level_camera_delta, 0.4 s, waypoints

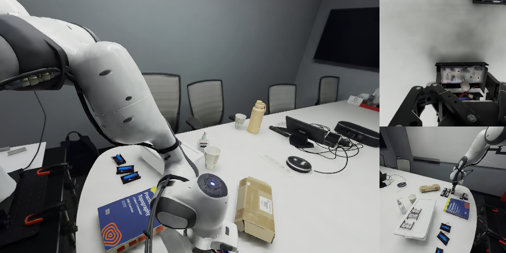R 74 636 312, 0 100 1, -55 -1 84, 71. Camera 664, 4 45 89, 100 -8 0

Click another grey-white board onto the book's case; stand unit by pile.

R501498501499500499459
